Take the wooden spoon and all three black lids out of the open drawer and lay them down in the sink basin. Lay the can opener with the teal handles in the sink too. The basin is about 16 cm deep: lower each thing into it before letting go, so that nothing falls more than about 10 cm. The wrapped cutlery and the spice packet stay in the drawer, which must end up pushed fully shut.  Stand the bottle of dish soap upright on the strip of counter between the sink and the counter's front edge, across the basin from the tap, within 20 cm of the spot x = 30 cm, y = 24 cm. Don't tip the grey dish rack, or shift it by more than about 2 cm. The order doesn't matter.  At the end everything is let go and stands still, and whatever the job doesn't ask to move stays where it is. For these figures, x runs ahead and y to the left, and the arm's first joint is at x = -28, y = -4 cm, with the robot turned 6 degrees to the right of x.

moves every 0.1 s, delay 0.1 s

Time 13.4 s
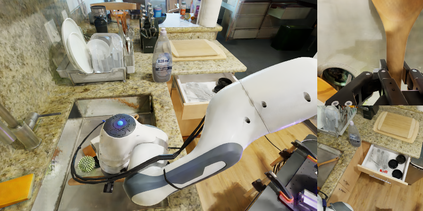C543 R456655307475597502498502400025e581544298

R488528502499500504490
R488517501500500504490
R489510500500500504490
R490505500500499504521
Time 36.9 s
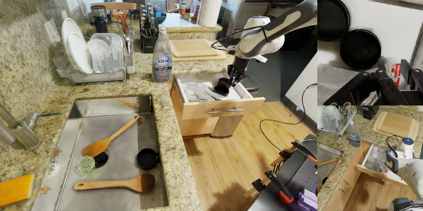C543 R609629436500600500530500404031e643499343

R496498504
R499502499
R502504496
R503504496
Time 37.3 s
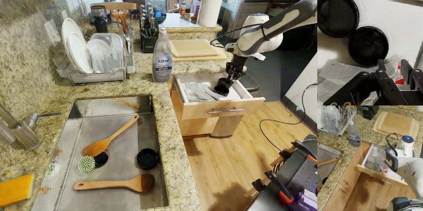C543 R607628439499600501530502405031e643500343

R503502497
R502500499
R501498499
R500498500
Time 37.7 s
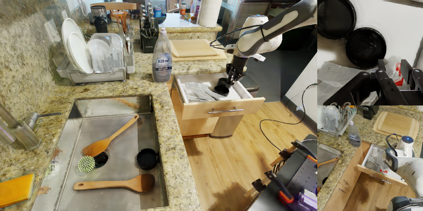C543 R607629438500600500530500405031e642500344

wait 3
R501516499
R501533499
R501551500
R500563503
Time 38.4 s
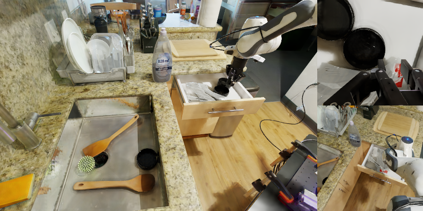C543 R608634437500600498530498405031e642503346

R499561505
R498553508
R497540509
R497529510503500500500
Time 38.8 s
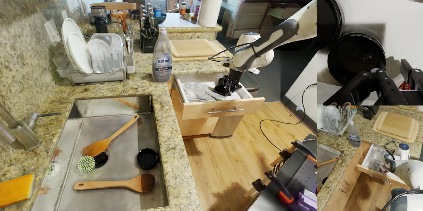C543 R608649436500600497530497405031e640509351

R497517510503500500500
R497509509503500500500
R497504509504500500500
R498502507504500500500
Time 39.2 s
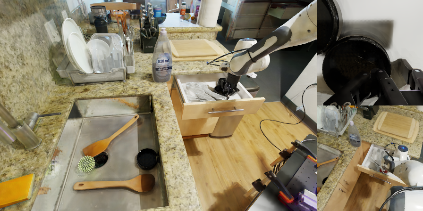C543 R608654436501600497530497405031e639514353

R498502506503500500469
R499502506503500500469
R499503504503500500472
R500503503502500500482
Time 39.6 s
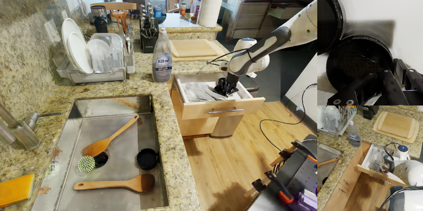C543 R608654438500600498530499405014e639514353

R500502501501501500491
R501502499500501500494
R501502499500501500495
R501502499500501500495
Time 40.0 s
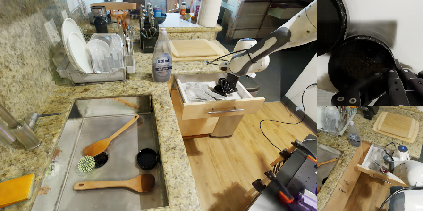C543 R607654439500600500530500405006e639514354

R501502498
R501502498
R500502498
R500502498
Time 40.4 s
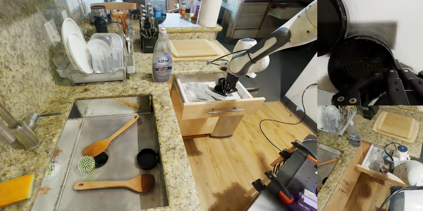C543 R607654439500600500530500404006e639514353

R500492498
R500483499
R499473498
R499464497
R494448492
R490435485
R486421476
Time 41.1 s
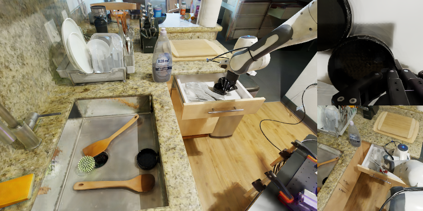C543 R606650440500600502529502404006e639511352

R483411469
R483411466
R485415465
R492438471
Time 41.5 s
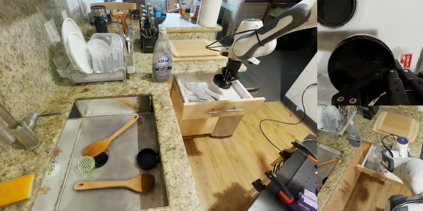C543 R599627436499600502529502404006e641500343

R499460476
R503478482
R505488486497500498495
R504490488
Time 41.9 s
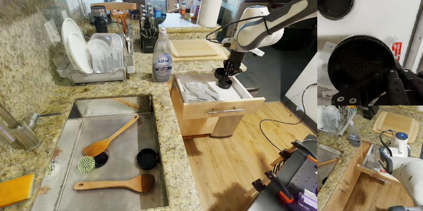C543 R598620432499600502529502404006e642495337

R503488490
R502487492
R501488494
R500492496
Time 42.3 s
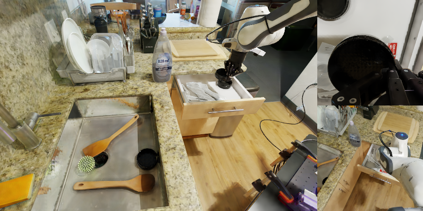C543 R598618431500600500529500404006e642494336

R500497497
hold
R500503500
R500503501
